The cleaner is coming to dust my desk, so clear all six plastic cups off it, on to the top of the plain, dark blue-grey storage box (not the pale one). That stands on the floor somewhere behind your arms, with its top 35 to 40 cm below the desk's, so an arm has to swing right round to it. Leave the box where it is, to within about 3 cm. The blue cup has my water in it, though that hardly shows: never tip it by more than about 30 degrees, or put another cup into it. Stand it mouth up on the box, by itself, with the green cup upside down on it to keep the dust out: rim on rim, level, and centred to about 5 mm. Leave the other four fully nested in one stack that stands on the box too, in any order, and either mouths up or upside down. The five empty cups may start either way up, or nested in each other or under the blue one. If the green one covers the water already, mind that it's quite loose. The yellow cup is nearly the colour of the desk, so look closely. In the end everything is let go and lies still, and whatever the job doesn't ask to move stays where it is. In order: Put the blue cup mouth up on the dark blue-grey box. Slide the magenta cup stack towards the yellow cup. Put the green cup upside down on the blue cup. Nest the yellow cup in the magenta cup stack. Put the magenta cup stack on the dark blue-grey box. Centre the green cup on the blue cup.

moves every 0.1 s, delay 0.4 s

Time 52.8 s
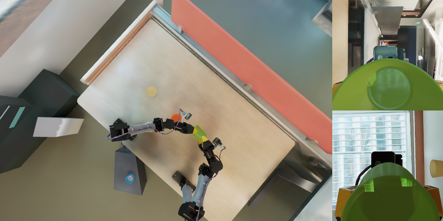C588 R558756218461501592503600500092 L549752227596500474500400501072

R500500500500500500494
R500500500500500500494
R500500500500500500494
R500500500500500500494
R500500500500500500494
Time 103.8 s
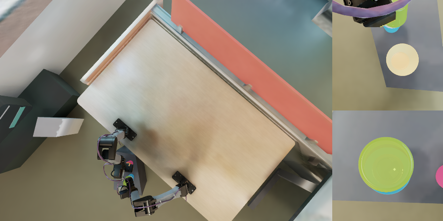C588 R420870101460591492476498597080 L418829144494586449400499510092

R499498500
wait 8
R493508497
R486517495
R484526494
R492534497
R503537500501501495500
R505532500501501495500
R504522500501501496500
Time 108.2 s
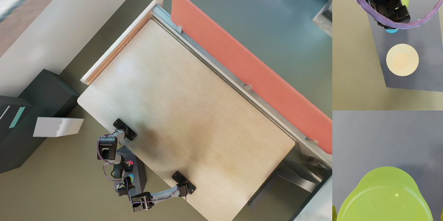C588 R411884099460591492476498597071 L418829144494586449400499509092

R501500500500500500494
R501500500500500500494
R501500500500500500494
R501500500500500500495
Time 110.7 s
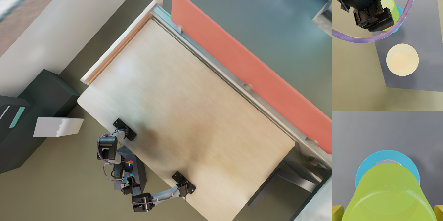C588 R419884101455589491477498597060 L418829144494586449400499509092

R495495499
R498499499
hold
hold
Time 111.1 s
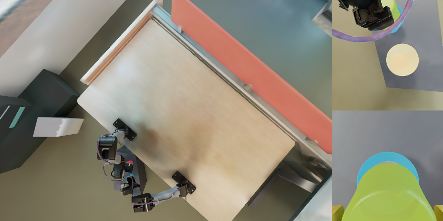C588 R419882100454588491477498597060 L418829144494586449400499509093

R496502500499500500500
R493503499
R491504498498499499500
R490506498
R494512499498499497500
R501517500498500495500
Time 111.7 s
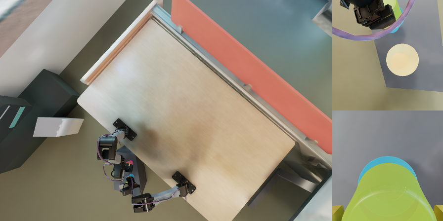C588 R418882100453588491477498597060 L418829144494586449400499509093

R507520502499500494500
R512523503500500494500
R515525503500499493500
R515525503500499494500
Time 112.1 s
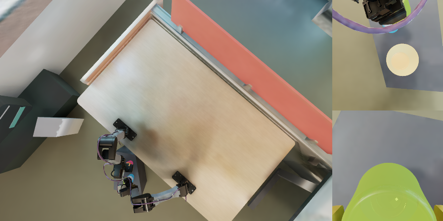C588 R412878099449586489477498597060 L418829144494586449400499509093

R514525503500500494500
R513522503500500495500
R511517502500500496500
R505507501
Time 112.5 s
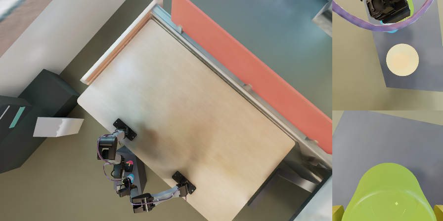C588 R411878099450586489477499597060 L418829144494586449400499509093

hold
R497498500
R497498500
R497498500
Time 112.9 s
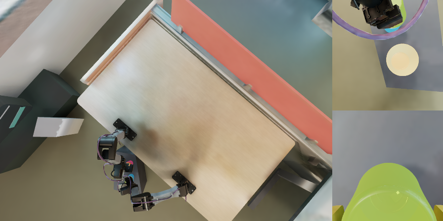C588 R415884100454588489476500597060 L418829144494586449400499509093

R498498499
R499499499
hold
hold
hold
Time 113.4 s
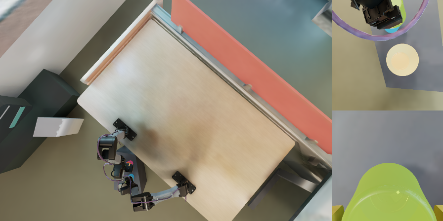C588 R414884100454588489476500597060 L418829144494586449400499509093

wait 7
R498497499501500499500
R498496499502500497500
R497496499503500496500
R499497500504500494500
R502501500504500493500
R505504500504500492500
R508506500504500493500
R511508501504500494500
R513510502504500494500
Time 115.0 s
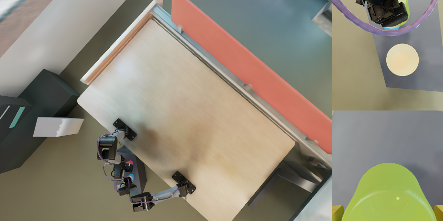C588 R411882099455588489476500597060 L418829144494586449400499509093

R512510503504500494500
R511510503504501495500
R509508503503501496500
R507506502502500498500
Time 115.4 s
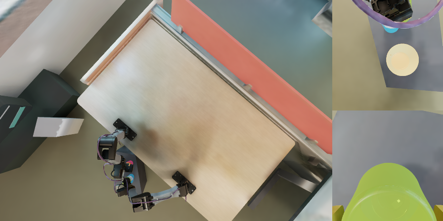C588 R410881098456589489476500597060 L418829144494586449400499509093

R503503502
hold
hold
hold
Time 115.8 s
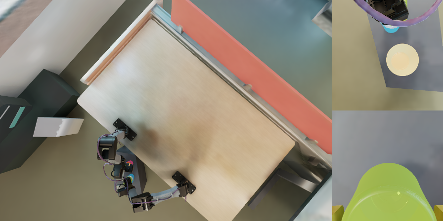C588 R412883098460591491476499597060 L418829144494586449400499509093

hold
R502502501500500499500
R503504501
R504505501
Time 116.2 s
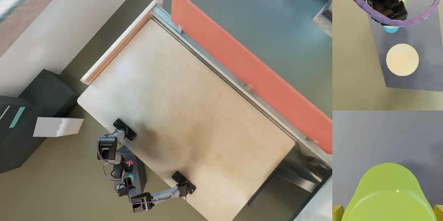C588 R413883099460591492476498597060 L418829144494586449400499509093

R504505501
R503503501
R502502501
hold
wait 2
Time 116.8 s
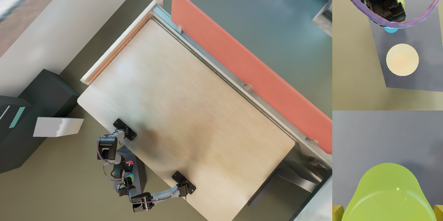C588 R414884099461592492476498597060 L418829144494586449400499509093

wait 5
R501501500500500499524
R501501500500500499524
R501500500500500499515
hold
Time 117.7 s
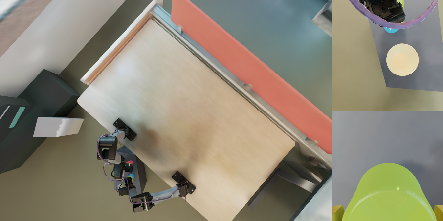C588 R414884099461592492476498597060 L418829144494586449400499509093

hold
hold
hold
hold
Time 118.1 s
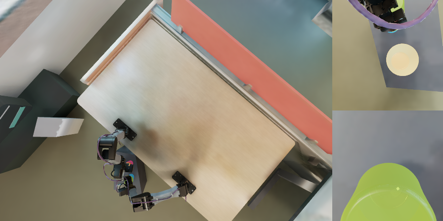C588 R414884099461592492476498597083 L418829144494586449400499509093

R501492500
R500483500
R499474500
R496464499
R488451496499500504500
R480441495499500507500
R486441491499504511500
R498446490499508513500
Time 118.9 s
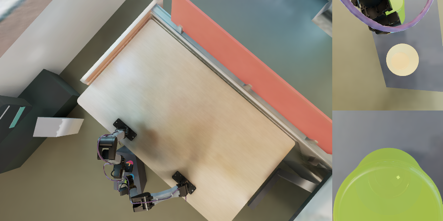C588 R418886100466594493476498597083 L418829144494586449400499509093

R512455486500514515500
R513459482500517519500
R508458480499520524500
R503454481498522528500
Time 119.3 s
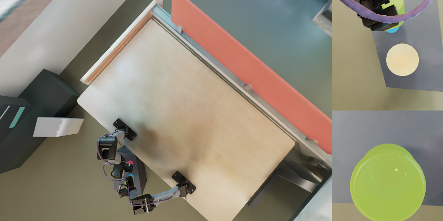C588 R420877100466594494477498597083 L418829144494586449400499509093

R499451482497524530500
R497450482497525530500
R486454486496520527500
R486456487495519525500
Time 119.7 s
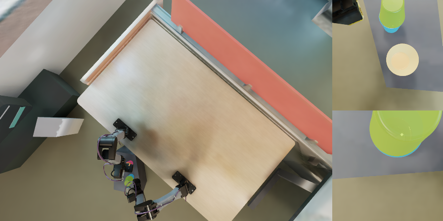C588 R437875096462592503487492599083 L418829144494586449400499509093

R488459490495518523500
R493461491496517522500
R492463488496514520500
R490465489496512518500
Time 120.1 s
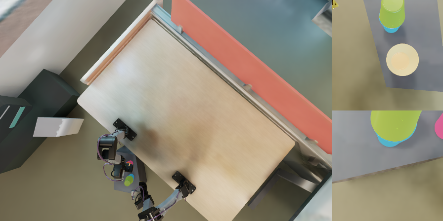C588 R446870092450586512504488599083 L418829144494586449400499509093

R488466491495512517500
R488466492496511516500
R489468491496510515500
R491469491496509514500
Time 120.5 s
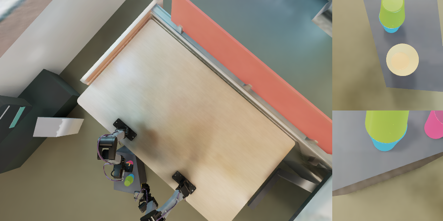C588 R450868090443580519515488598083 L418829144494586449400499509093

R492470492496508514500
R492471493496508513500
R490473493496506512500
R486473493496505511500
